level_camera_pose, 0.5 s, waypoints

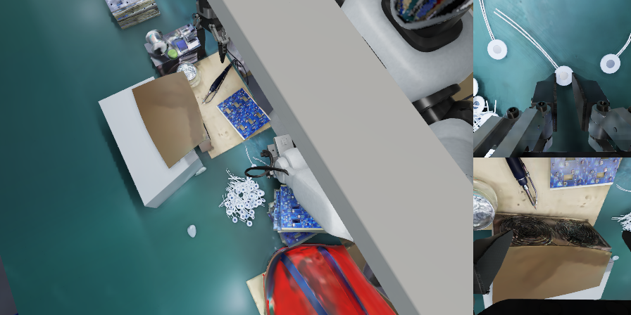R -72 694 483, 1 91 -42, 62 -33 -71, 97. L 127 896 175, -5 98 19, 97 0 24, 17. Camera 912, 0 97 24, 100 0 0
R482674371501591458562467429097 L532724294495598519597500524017

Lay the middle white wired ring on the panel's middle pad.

R482674371501591458562467429098 L532721294495598519597500524000
